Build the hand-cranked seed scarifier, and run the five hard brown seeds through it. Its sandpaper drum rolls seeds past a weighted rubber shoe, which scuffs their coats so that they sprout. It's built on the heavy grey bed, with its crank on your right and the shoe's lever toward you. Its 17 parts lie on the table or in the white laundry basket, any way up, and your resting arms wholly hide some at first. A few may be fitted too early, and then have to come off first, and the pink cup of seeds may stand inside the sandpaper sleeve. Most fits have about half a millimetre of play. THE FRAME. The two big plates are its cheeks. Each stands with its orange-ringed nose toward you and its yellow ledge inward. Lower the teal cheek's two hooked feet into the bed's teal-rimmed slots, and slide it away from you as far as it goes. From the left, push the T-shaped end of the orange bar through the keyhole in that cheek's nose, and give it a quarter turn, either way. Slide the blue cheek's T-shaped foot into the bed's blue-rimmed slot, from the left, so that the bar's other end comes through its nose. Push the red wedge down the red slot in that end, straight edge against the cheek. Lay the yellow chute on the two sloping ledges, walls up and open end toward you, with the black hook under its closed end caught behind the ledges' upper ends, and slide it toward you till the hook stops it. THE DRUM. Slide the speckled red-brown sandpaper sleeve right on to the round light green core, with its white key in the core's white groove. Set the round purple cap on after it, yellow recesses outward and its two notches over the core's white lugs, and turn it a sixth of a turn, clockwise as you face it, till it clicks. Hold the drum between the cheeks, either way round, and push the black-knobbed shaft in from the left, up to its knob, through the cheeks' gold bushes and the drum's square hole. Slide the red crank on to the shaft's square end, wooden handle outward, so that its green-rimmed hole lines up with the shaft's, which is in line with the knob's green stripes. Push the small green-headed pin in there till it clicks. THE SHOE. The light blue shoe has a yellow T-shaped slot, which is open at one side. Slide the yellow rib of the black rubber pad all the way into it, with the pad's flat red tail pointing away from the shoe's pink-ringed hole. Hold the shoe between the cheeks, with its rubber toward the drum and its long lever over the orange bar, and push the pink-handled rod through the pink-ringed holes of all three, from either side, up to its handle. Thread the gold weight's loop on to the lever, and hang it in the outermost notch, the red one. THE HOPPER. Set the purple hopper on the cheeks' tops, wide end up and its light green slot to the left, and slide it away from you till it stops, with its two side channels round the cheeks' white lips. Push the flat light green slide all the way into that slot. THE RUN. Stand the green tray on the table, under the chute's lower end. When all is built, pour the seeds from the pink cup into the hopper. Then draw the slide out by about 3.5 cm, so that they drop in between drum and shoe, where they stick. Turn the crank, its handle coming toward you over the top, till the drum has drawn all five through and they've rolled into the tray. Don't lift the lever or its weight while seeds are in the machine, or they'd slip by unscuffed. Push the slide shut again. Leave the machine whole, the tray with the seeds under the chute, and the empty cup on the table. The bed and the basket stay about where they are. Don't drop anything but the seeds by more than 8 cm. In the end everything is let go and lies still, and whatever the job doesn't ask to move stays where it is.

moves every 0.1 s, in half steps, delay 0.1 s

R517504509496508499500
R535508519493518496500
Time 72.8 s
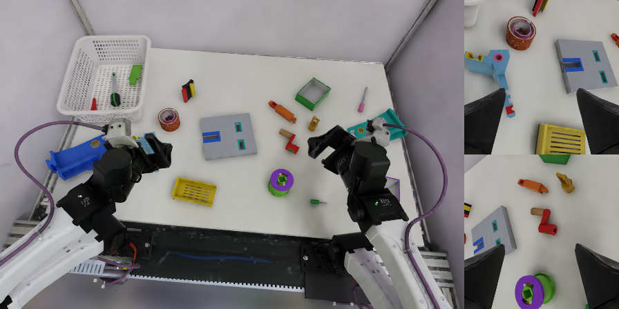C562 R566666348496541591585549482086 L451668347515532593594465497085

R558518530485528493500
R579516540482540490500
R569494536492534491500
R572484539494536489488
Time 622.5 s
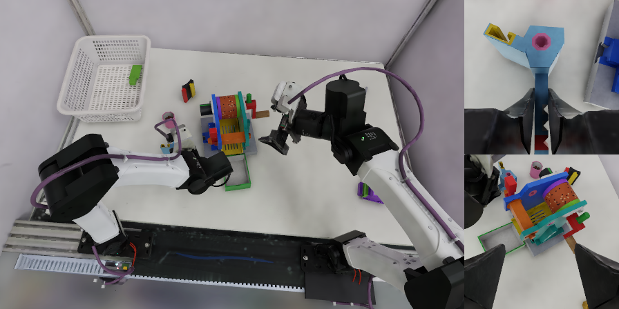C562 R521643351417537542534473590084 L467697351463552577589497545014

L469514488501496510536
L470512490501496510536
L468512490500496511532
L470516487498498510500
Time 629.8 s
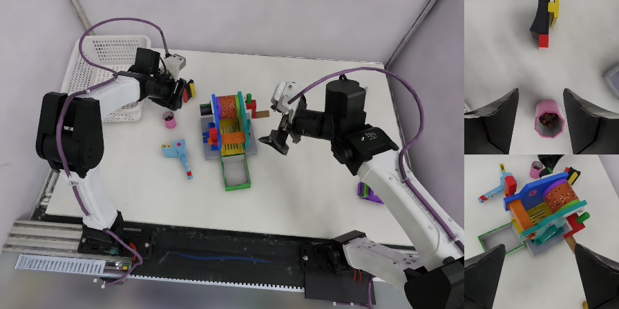C562 R521643351417537542534473590084 L455691401531577556588499452053

L531472537520508492500
L528468531520508492500
L528466531520508492500
L527466530520508492500
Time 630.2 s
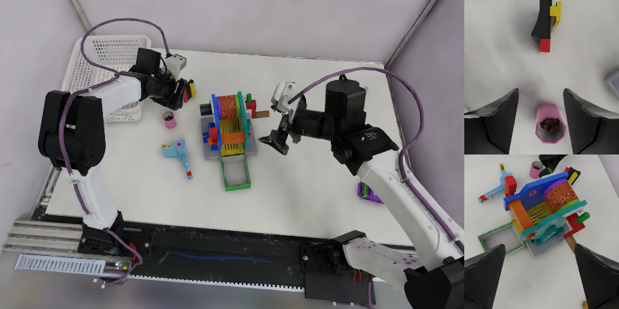C562 R521643351417537542534473590084 L455692402531576556588499452053

L527466530520508492500
L524470527518506493500
L520474523514506494500
L513480516510504496500
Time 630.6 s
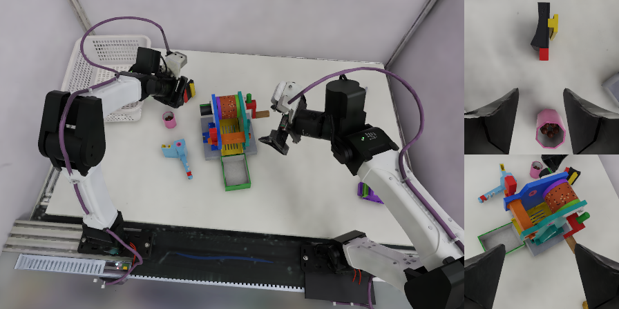C562 R521643351417537542534473590084 L457690405534572560587500450053

L507486510507502499500
L500494503
hold
L497500497
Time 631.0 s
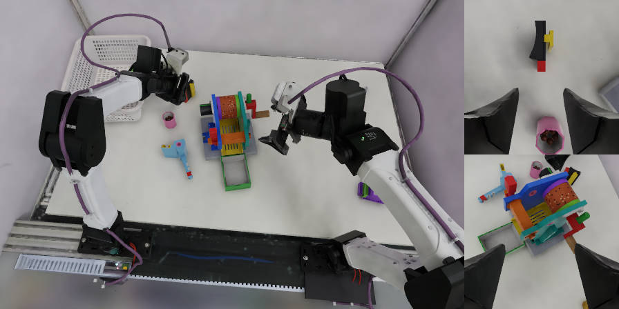C562 R521643351417537542534473590084 L458688407536570562586500449053

L496502496
L496502496
L496502496
L496502496
L497502494
L496502496
L499502496
L503510503499500501482
L507518510500500500482
L510528516499500501487
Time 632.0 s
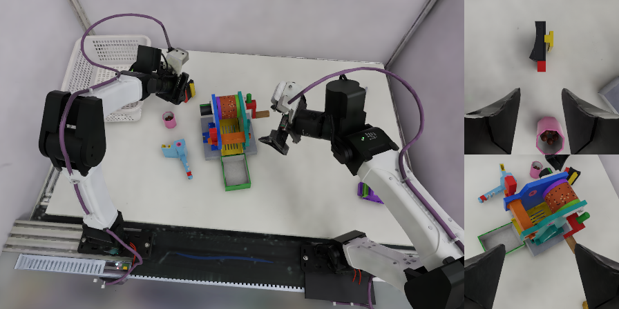C562 R521643351417537542534473590084 L458688407536570562586501449036

L511536523
L512542527
L511538531
L512530533
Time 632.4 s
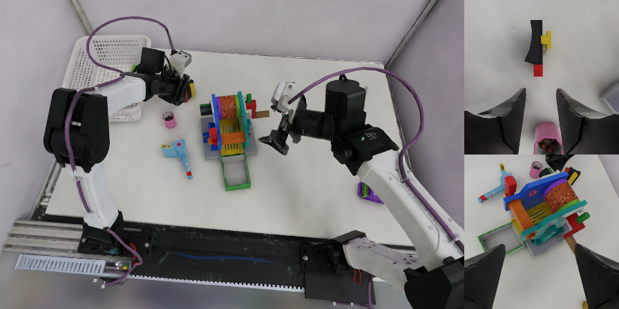C562 R521643351417537542534473590084 L460693408536572560586500448036

L512522535
L512520533
L511518531
L507516524
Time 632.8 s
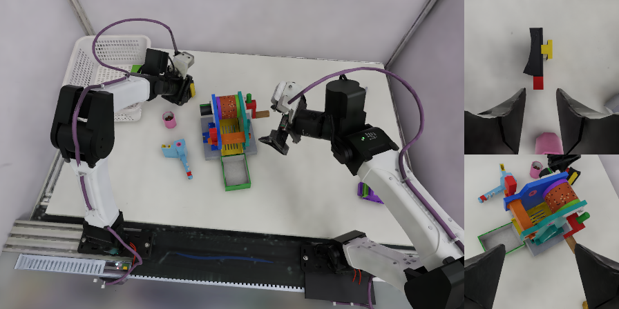C562 R521643351417537542534473590084 L461695410536571560585501448036

L505512520
L504510516
L504508516
L503510514
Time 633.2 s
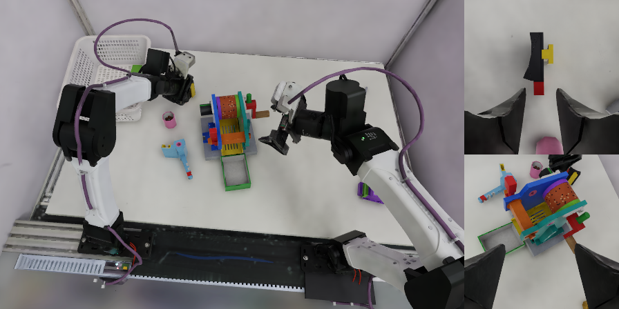C562 R521643351417537542534473590084 L461695411536571561585501448036

L503510514
L503510511
L503506509
L501500504500498497464
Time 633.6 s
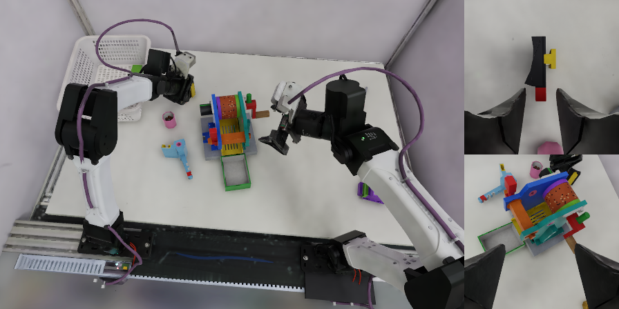C562 R521643351417537542534473590084 L461697412536571561586501448036

L503496503500498497464
L500498500499498499477
L500498500500498500491
L500498500500500500490
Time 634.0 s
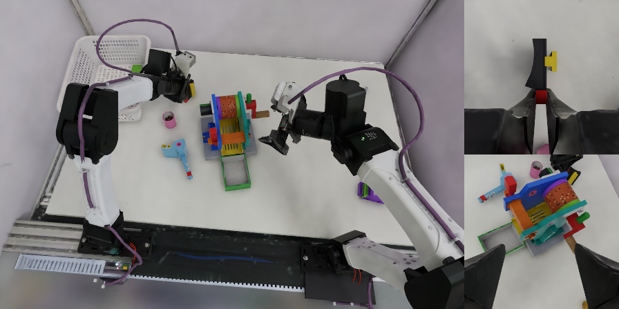C562 R521643351417537542534473590084 L462697413536570561586501449010

L500498500500500500490
L500484500
L500472500
L500452497
L500438494
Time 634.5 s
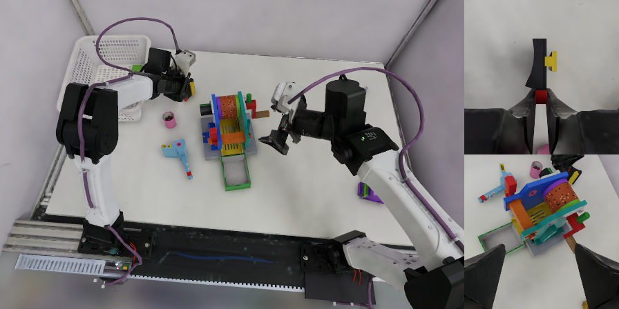C562 R521643351417537542534473590084 L462695414535570562586501449010

L499434490
L499430490
L497440489
L499452490
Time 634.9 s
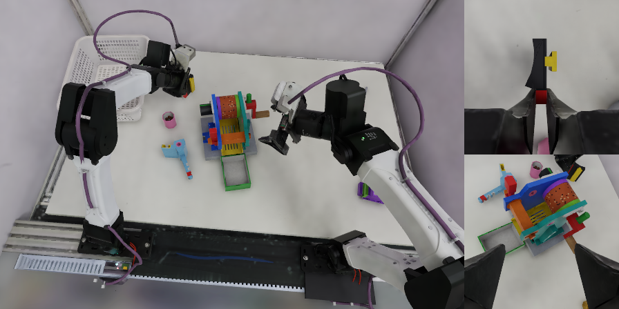C562 R521643351417537542534473590084 L462690414535571561586501449010

L499466490
L499470490
L499470493
L499468493
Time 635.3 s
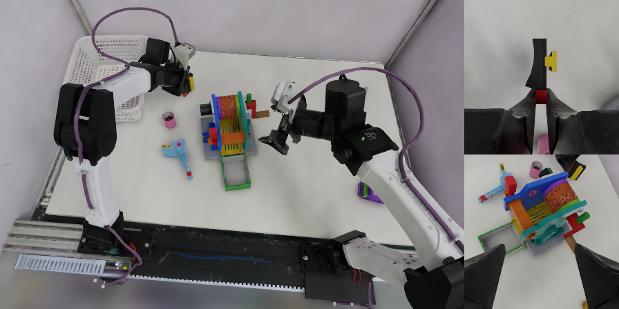C562 R521643351417537542534473590084 L462689413535572560586500449010

L499470496
L500476497
L501490499
L500504497
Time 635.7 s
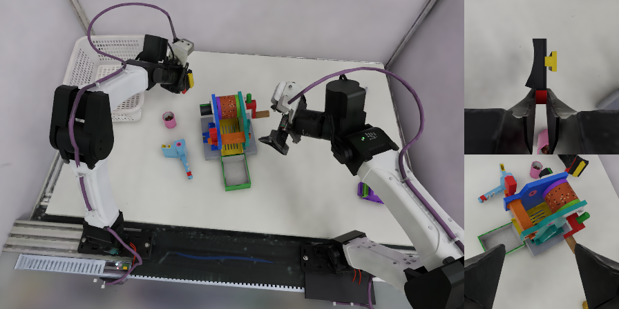C562 R521643351417537542534473590084 L462684413536570562586501449010

L500510497
L499508499
L500508500
L500508500
L500508500
L500508500
L500508500
L500508500
L500506500
L490496487497508503490
L480486474496516504490
L472472452494530506490
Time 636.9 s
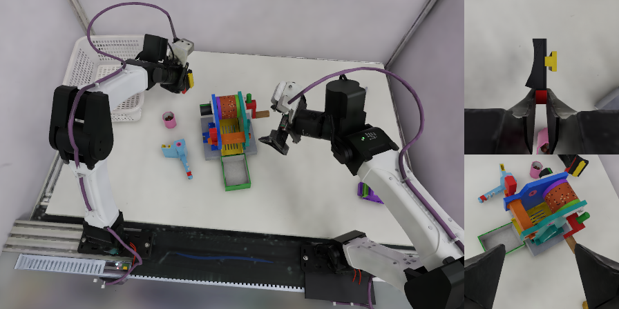C562 R521643351417537542534473590084 L462685412536571560585501448010

L468456433496542507490
L465438419499550504490
L468436408500556503490
L482462422496546501490
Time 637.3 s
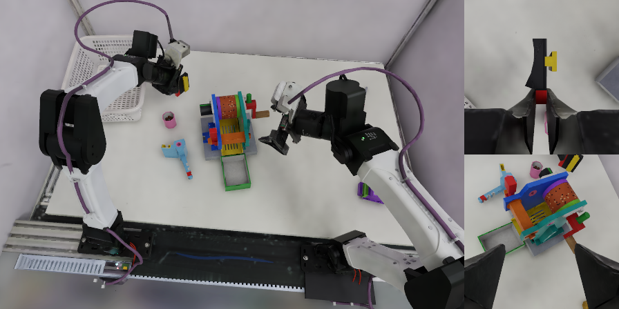C562 R521643351417537542534473590084 L456677404543573553575504434010

L485482411493548501490
L485494402490550501490
L487498415489542500490
L482490408493544499490
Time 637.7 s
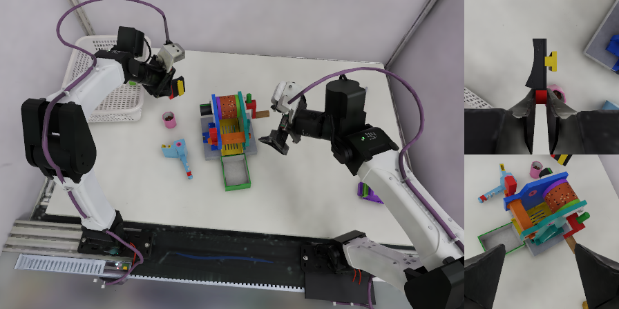C562 R521643351417537542534473590084 L453673395551575543561504421010

L484490404493548499490
L480498388493556499490
L477504380490560498490
L480512374489562497490
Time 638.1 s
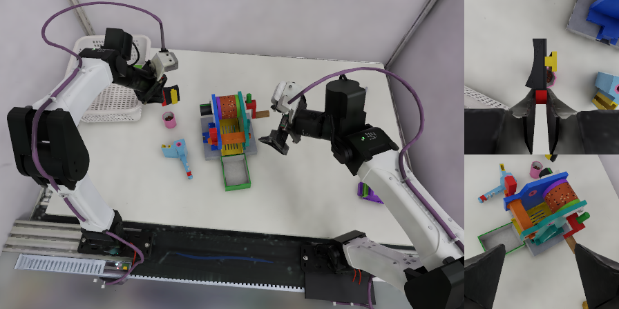C562 R521643351417537542534473590084 L448671385557576532543505410010

L484516373487562496490
L490516375487560493490
L494510380489556489490
L502506405489542486490
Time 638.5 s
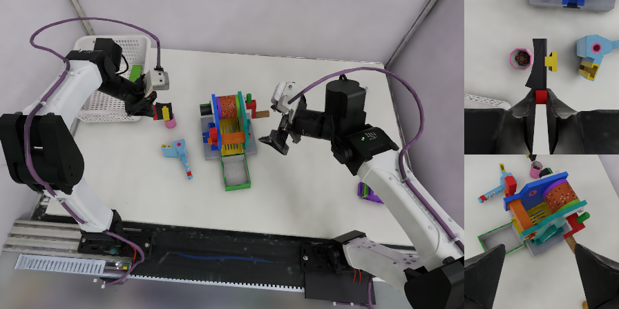C562 R521643351417537542534473590084 L444673372561578514519504402010

L505504414490536484490
L508504419489532483490
L508504428489526483490
L509510438489518483490
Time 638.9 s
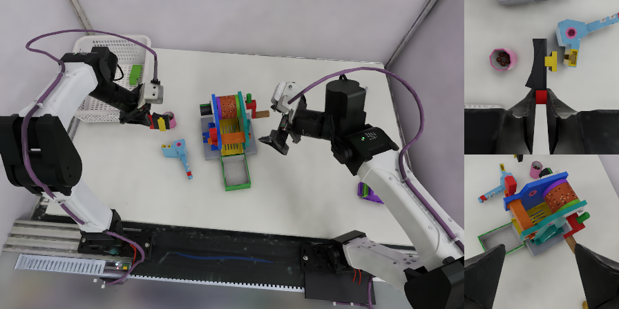C562 R521643351417537542534473590084 L442674365564577505503504400010

L512516446489512486490
L512520452489508486490
L512514461489506486490
L512512466492504486490
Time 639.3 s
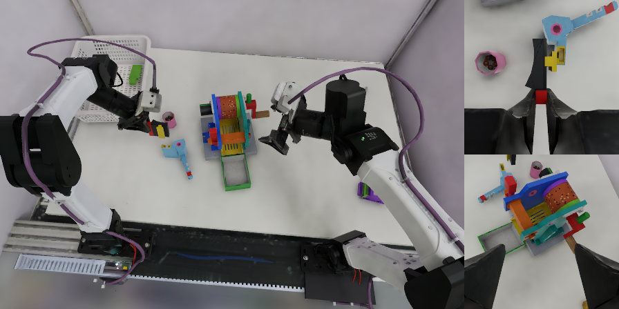C562 R521643351417537542534473590084 L442677362564576500498502400010

L512512472493502487490
L512518472490502487490
L512516475492500489490
L510510476492500489490
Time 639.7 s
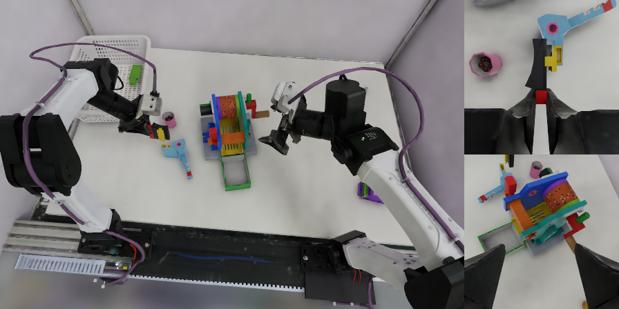C562 R521643351417537542534473590084 L442678362565576500497503400010

L512510475490500487490
L510506473490500487490
L510504473490500487490
L510504473490500487490
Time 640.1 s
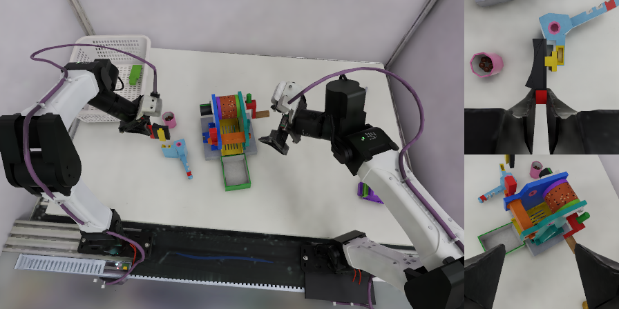C562 R521643351417537542534473590084 L442679362565576501497503400010

L510504473490500487490
L510502476490500490490
L509498480493500493490
L506496486494500494490
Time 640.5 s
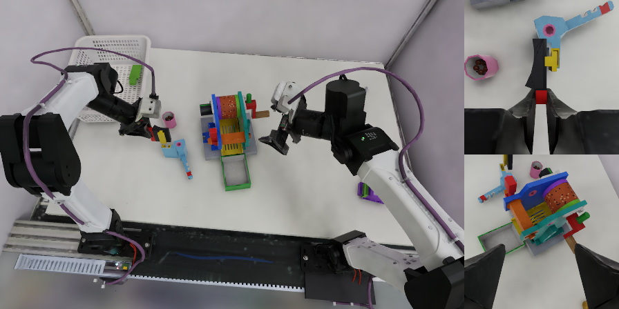C562 R521643351417537542534473590084 L443680360568573499497501400010

L503498489
L500498494
hold
hold
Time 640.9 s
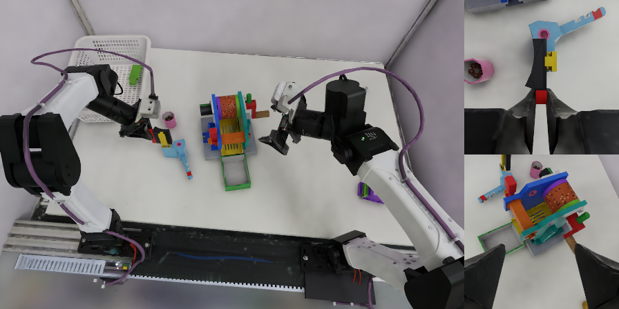C562 R521643351417537542534473590084 L444679358569572497497499400010

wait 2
L501504501
L503508500504502499490
L503508500
L504506504
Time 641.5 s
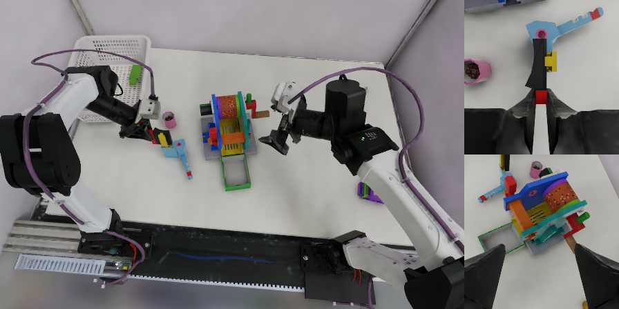C562 R521643351417537542534473590084 L444680357570572496497497400010

L503502511506502500490
L503502511
L503502511
L503502511
L503502509
L501502507
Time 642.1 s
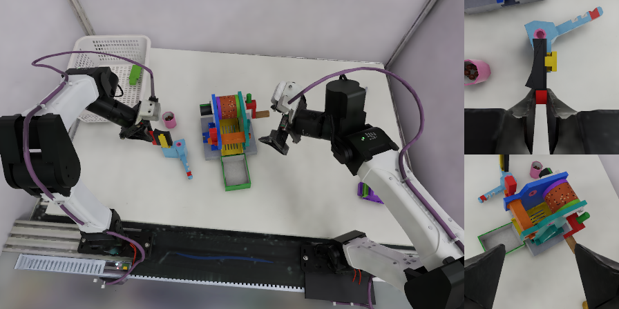C562 R521643351417537542534473590084 L444680357570572497497499400010

L503500506
hold
hold
hold
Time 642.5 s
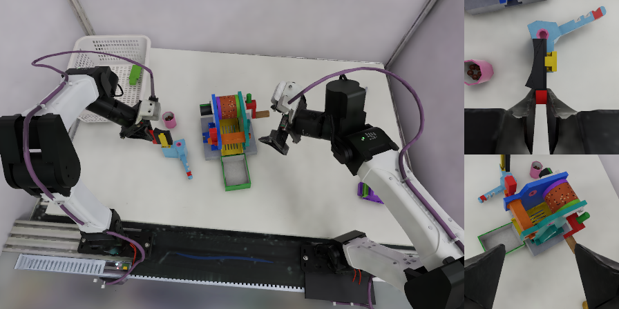C562 R521643351417537542534473590084 L444680358570572498497500400010

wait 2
L500502500
L499504499
L500506500
L500508500499500499490
L500510500
L500512500
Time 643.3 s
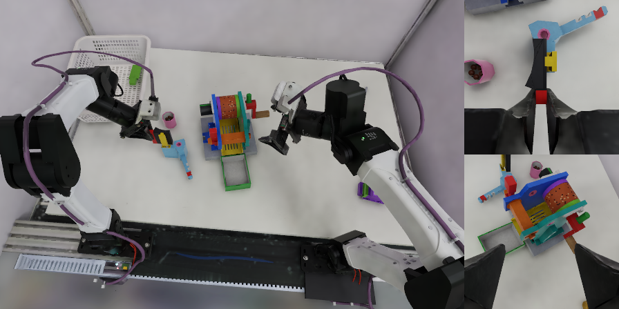C562 R521643351417537542534473590084 L444680359570572498497501400010

L501516499
L503520497
L501522496
L503524494
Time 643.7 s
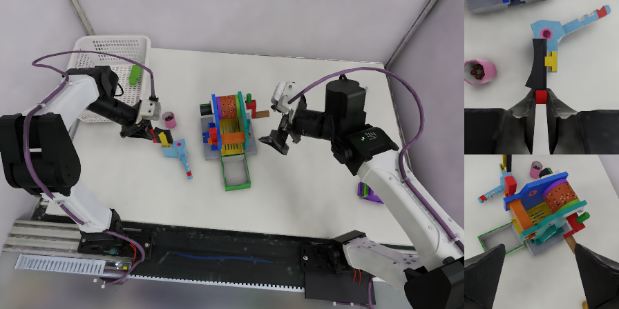C562 R521643351417537542534473590084 L444681359570572499497502400010

L501520493
L501520493
L501520493
L500520492
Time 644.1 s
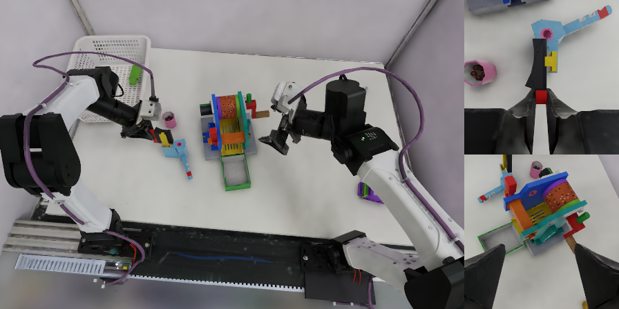C562 R521643351417537542534473590084 L444681359570571499497502400010

L500520492
L499520493
L496518493
L493518493496502504490
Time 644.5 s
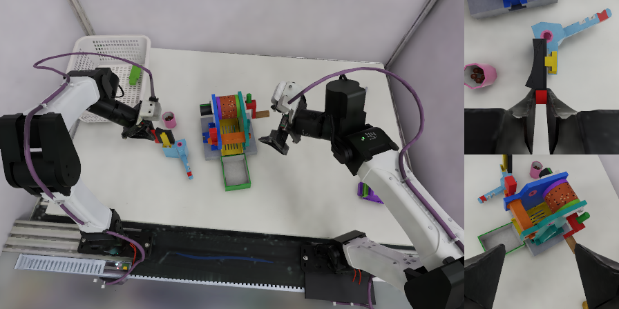C562 R521643351417537542534473590084 L445681359572569500497502400010

L493518493496502504490
L493518493496502507490
L492518494496502507490
L492518494496502507490
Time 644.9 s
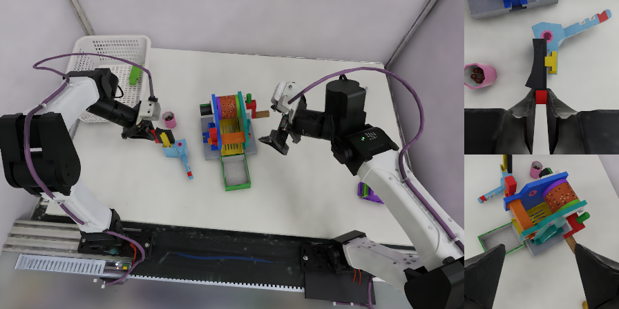C562 R521643351417537542534473590084 L445682359573569500497502400010

L492518494496502507490
L492518494496502507490
L492518494496502507490
L494506497497500503490
L494494500499498501490
L494496500
L496496501
L497496500
L497496500
L497496500
L497496500
L497496497497500503490
L499496496497502506490
L499496493496504507490
L496496493494504508490
L496496493496504507490
L496496493497504508490
L496496493499504507490
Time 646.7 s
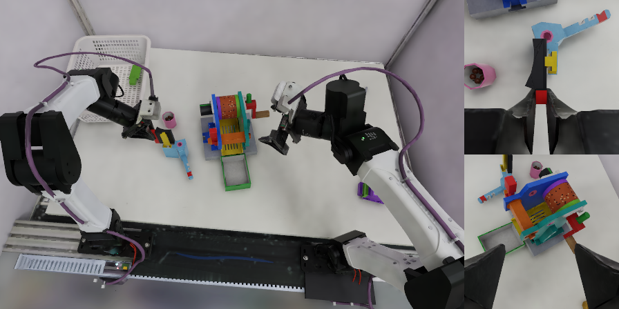C562 R521643351417537542534473590084 L445682359572569498497501400010

L496496493499504507490
L496496493499502507490
L494496494499502507490
L494496494
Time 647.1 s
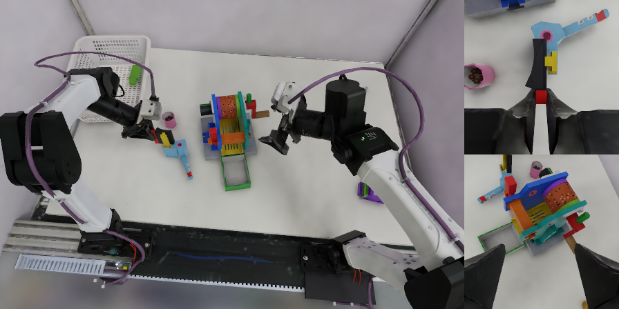C562 R521643351417537542534473590084 L445681359571570497496500400010

L494496497
L496498499
L496498501
L496498504
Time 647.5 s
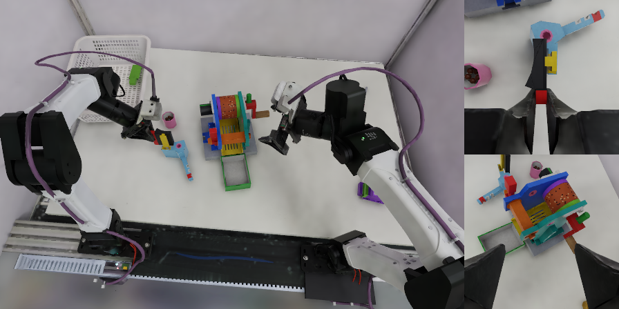C562 R521643351417537542534473590084 L445681358571571496495498400010

L496498504
L497498503
L499498504
L499498504
L501498504
